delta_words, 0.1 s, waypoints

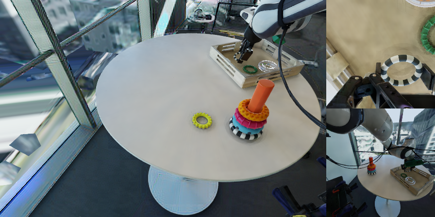R 366 462 776, -6 96 26, -24 24 -94, 60. Camera 499, 0 72 69, 100 1 0

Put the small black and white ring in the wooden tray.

R right 1 down 8 away 7 tipaway 1 tipleft 2 close 40
